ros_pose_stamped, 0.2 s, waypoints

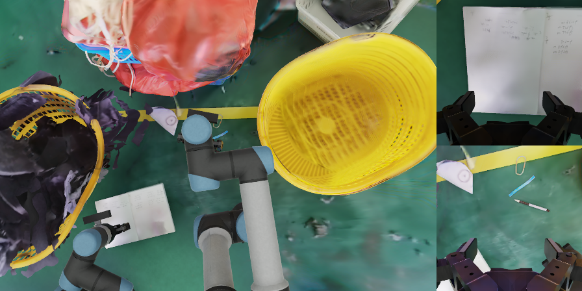R 332 -305 307, -2 3 -100, -69 -73 -1, 85. L 260 150 92, 1 0 -100, -29 -96 0, 85. Camera 194 -284 1460, 9 -6 -99, -54 -84 0
right_pose: {position: {x: 0.3315, y: -0.3050, z: 0.3067}, orientation: {x: -0.929, y: 0.369, z: 0.013, w: 0.009}}
right_gripper: {position: 0.0850}
left_pose: {position: {x: 0.2596, y: 0.1503, z: 0.0918}, orientation: {x: 0.989, y: -0.146, z: 0.003, w: 0.002}}
left_gripper: {position: 0.0849}

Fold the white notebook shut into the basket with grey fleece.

right_pose: {position: {x: 0.3315, y: -0.3050, z: 0.3066}, orientation: {x: -0.929, y: 0.369, z: 0.013, w: 0.009}}
left_pose: {position: {x: 0.2547, y: 0.1878, z: 0.0348}, orientation: {x: 0.989, y: -0.145, z: 0.002, w: 0.002}}
